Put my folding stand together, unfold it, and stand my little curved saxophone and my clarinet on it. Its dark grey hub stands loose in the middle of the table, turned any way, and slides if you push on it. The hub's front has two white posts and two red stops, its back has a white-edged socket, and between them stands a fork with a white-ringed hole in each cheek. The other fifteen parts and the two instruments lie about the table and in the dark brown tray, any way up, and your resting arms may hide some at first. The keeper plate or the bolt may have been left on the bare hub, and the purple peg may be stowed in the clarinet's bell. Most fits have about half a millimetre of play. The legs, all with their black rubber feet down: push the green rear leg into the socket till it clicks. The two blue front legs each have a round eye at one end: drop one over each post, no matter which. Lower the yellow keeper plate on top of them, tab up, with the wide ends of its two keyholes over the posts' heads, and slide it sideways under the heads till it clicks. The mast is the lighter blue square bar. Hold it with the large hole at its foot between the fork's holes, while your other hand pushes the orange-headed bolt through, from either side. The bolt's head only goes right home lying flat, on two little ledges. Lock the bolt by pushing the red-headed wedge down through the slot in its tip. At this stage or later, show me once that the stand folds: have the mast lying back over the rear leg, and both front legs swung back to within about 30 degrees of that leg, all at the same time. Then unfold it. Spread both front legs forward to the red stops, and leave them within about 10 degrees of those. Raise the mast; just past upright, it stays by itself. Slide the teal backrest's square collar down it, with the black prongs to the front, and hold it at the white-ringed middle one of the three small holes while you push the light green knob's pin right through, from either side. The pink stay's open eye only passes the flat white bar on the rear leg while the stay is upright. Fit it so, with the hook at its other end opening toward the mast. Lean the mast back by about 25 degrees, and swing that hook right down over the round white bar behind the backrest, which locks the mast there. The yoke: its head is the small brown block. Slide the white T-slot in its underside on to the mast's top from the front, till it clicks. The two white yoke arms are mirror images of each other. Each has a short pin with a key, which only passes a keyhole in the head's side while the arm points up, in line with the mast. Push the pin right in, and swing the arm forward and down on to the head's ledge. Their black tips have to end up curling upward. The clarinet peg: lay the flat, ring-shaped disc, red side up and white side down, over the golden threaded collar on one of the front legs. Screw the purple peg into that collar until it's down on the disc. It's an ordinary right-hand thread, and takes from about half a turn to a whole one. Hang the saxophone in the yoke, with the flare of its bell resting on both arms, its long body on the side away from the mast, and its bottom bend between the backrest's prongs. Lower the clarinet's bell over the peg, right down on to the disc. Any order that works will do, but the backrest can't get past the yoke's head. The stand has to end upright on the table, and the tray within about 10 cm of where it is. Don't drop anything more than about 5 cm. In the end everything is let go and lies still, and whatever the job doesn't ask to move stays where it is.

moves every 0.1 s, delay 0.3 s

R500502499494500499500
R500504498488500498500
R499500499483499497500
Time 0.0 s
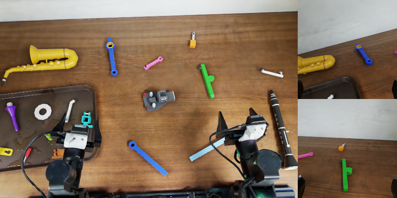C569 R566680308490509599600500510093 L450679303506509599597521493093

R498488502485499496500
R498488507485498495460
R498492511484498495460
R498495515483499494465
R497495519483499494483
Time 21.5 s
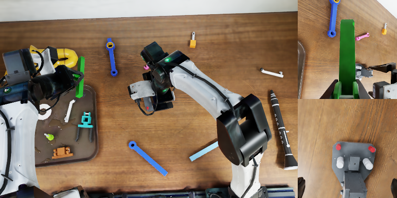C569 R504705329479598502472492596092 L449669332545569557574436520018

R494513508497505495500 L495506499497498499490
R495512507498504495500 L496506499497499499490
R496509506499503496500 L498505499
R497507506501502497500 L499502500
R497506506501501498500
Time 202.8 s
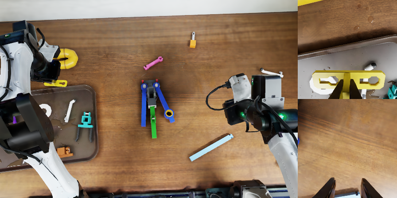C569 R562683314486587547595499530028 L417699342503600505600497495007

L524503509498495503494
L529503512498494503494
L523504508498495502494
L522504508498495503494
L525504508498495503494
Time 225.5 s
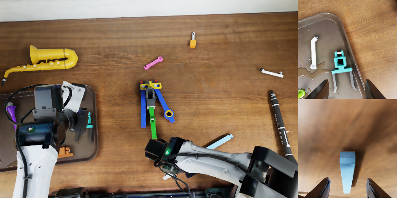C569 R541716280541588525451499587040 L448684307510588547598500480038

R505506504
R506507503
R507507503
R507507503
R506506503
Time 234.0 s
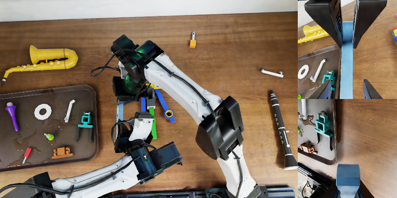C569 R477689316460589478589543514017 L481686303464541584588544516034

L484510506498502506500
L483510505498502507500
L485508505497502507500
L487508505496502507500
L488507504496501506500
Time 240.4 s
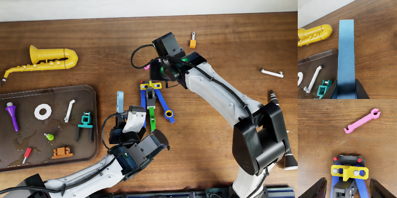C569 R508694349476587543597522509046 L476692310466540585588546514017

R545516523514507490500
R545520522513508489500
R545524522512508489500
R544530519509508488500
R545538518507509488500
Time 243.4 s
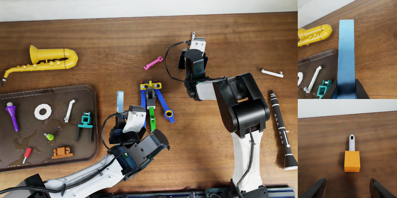C569 R544716386512541591599500487046 L476692310466540585588546514017

R500502499
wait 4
R501505508
R502508515
R502506517
R501502518
R499499518
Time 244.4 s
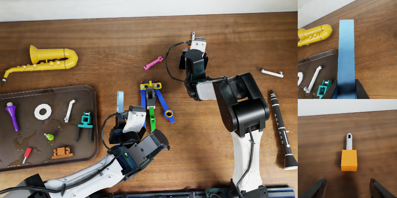C569 R545718386513541590599499486046 L476692310466540585588546514017

R498499517500498501500
R497500514
R496499513501497501500
R496498512501497502500
R496499511
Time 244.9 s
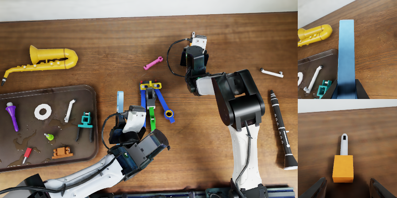C569 R547722392515542589599498484046 L476692310466540585588546514017

R497500512
R497501511
R496501508
R496501504
R496501503
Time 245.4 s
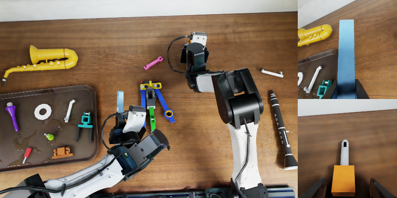C569 R547722396514541590599499485046 L476692310466540585588546514017

R496501503
R496501503
R497501502
R497501501
R498501500
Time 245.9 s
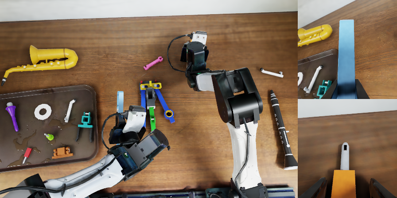C569 R547722397514541590599499485046 L476692310466540585588546514017

hold
hold
R499501500500500499464
R499501500500500499464
R500501499500501499482
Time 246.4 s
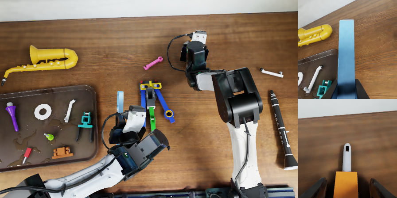C569 R547722397513541590599500486046 L476692310466540585588546514017

R501501499500501500489
R501501499500501500489
R501501499500501500489
hold
hold
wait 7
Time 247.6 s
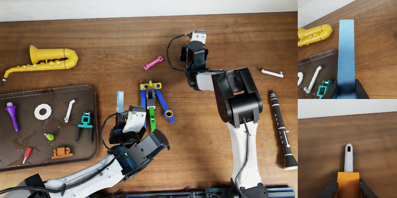C569 R546722397512541590599500487022 L476692310466540585588546514017

hold
R500490499 L507493502496499495490
R500478500 L513487504492499490490
R499474497500493500490 L526486508489498482490
R497468495502487501490 L534491509487498478490
R494467490503480501490 L541504510485498477490
R492465488504475501490 L544516509483498477490
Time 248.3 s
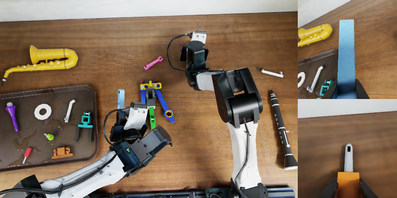C569 R547722397513542590599499486022 L478688311466545583588545512017

R489463485505472501490 L543527508481498478490
R486461483506470501490 L542532506480498478490
R486461490506476501490 L529528502485498484490
R484460488507476502490 L524533499485498485490
R484460483508474502490 L523538499484498484490
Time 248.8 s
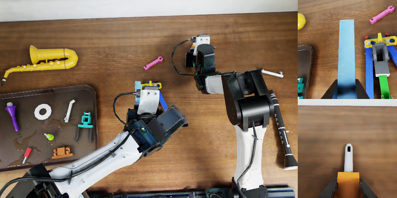C569 R547722390495547588600499506022 L493686317479564574597522509017

R485462476507472502490 L520539500486498486490
R485463474508470502490 L515537497489499490490
R483463472508469502490 L510531495492500494490
R481465469509468502490 L503531493493500497490
R480466467509468502490 L498529491493500500490
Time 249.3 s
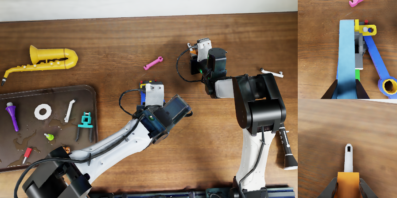C569 R545720382472549583595502531022 L502696319490577563599505509017

R481468464508468502490 L495527489493500501490
R481470463508468502490 L494524489493500502490
R481469463509468503490 L494522490494500502490
R481469463510468503490 L494521490494499502490
R480470463510468504490 L494521490494499502490
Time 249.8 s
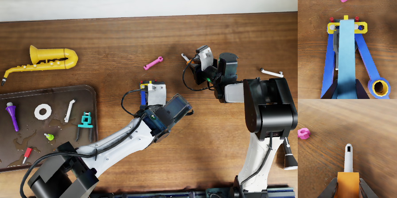C569 R541719370446548569580505560022 L505700320495578562600500509017

R481469464511468504490 L495518492495499501490
R481469465512468504490 L497510494497500501490
R480467469514468505490 L499504497
R479465474516469506490 L500501500
R479465479517470506490
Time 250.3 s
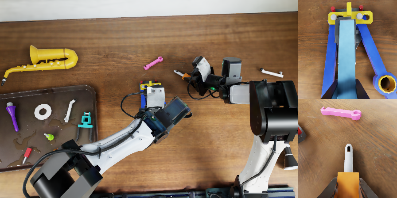C569 R536721355425550544556512582022 L504704318493581559600502509017

R479466483518471507490
R484467493519477507490
R482472495518479508490
R482478493514480508490
R482481492512481507490
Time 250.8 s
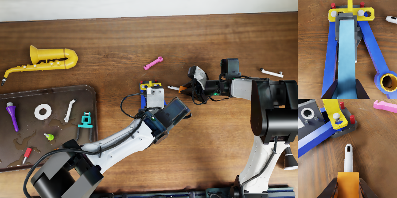C569 R531719342414548517527514595022 L504705318493581558600502509017

R485480496512485507490
R486479500513487508490
R487480500511488508490
R486482500509488508490
R485482500509488508490
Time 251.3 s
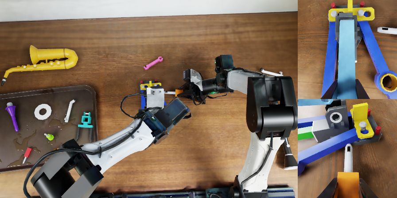C569 R527717338411546502507510599022 L504705318493581558600502509017

R486482501509489508490
R488481502509492508490
R491482504509495508490
R492482505507497508490
R492482505505498507490
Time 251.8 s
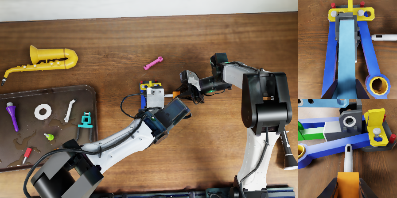C569 R525717336411545491495509599022 L504705318493581558600502509017

R492482504505498507490
R492482504504498507490
R493483503504499506490
R496487503503499505490
R498491502502500503490
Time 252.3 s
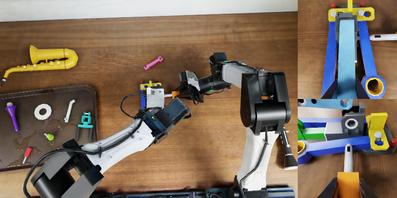C569 R524716336411544490492505600022 L504705318493581558600502509017

R500493503
R500495502
R501496502
R501497502
R501497502
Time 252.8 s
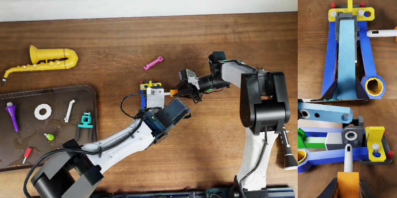C569 R522714336409539490490503599022 L504705318493581558600502509017

R501497502
R501497501
R501497502
R501498501
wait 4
L499501499
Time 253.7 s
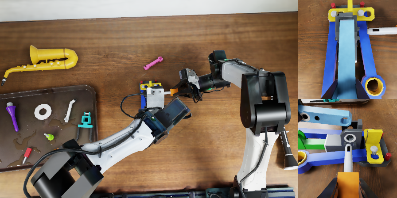C569 R522713337408539490490502600022 L504705318493581558600502509017

L499503499499500501490
L499504499
L499504500
L499503501499499501490
L499504502
L500503502
hold
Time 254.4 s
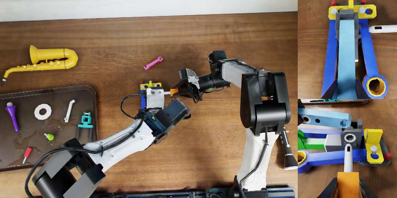C569 R522713337409539490490502600022 L503706317492581558600503509017

L500498502
L500498502
L501498502
L501498502
L501498502
L501498502
L501498502
L501498502
L501497501
L501497501
L501498501
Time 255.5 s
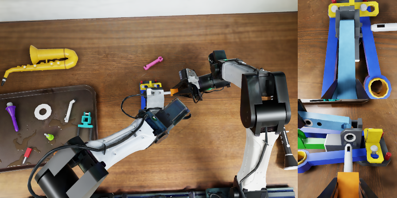C569 R522713337409540490490502600022 L503708318491582557599504510017

L501498501
L501498501
L500502502
L500505502
L499508502501500499490
L499508501
L499510499500501499490
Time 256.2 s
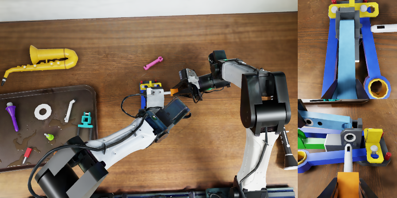C569 R522713337409540490490502600022 L503708318491582557599504510017

L499514497
L498517497499502500490
L497516496
L497513495
L497511495
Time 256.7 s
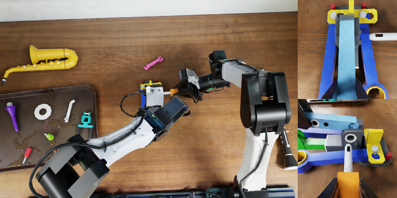C569 R522713337409540490490502600022 L504708320493581559599500512017

L497511495
L497511495
L497510495
L497509495
L497506495
L498505495
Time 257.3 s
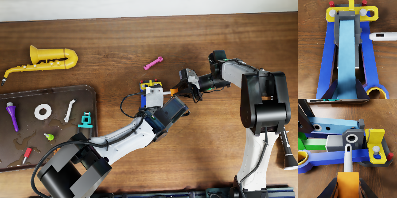C569 R522713337409540490490502600022 L504710321493580559599500512017

L498503497
L498502498
L498501498
hold
hold
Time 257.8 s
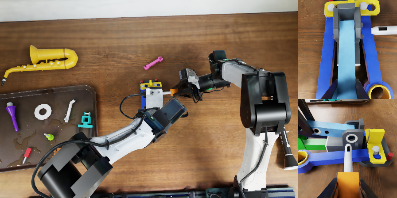C569 R522713337409540490490502600022 L503711320494581558600501509017

hold
hold
L499499501
L499499502501499500490
L499499502
L499499502
L499499502
L499499502
L499499502
L499499502
L499499502
L499499502
L499499501
L499499501
L499499501
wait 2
R498500501
R497499502501499500490
R496499503
R495498505502499500490
R495498505
R496498505
R497498505
R497498505
R497498505
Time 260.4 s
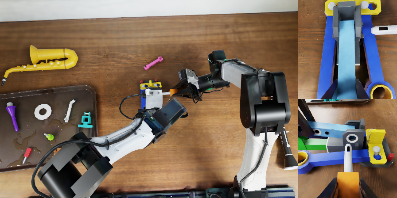C569 R522713337409540490490502599022 L503712319494581558600501510017

R497498505
R497498505
R498499505
R499500503
R500501501
R500502500
R500502500
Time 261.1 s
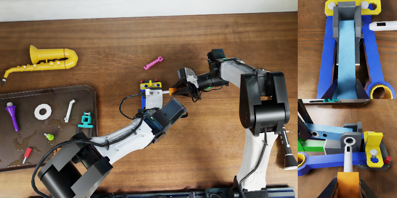C569 R521712338409540490490501599022 L503712319494581558600501510017

R500502500
R500502500
R500502500
R500502500
R500502500
R500502499
R500502499
R500503499
R499503499
R497504498499499500490
R495504498
R495505498499498500490
R495504499
R495504500500498500490
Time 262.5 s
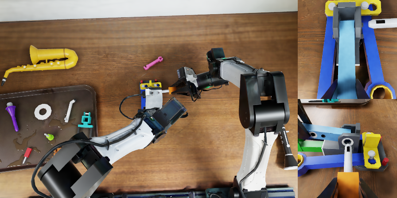C569 R520712338409540490489500599022 L503712320493581558600501510017

R495503500
R495503500500498500490
R497503499
R499503500
R500502500
